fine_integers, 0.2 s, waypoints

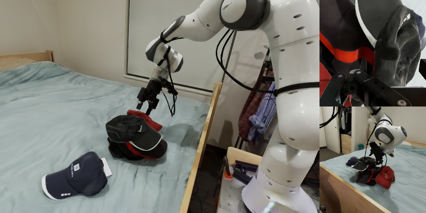R 566 -137 189, 8 62 -78, 20 76 62, 80. Camera 197 531 565, 35 -84 -41, -90 -42 9
56569,-13723,18925,3412,29382,10301,7998

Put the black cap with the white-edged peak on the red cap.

58442,-12792,15941,3617,29379,9966,7962
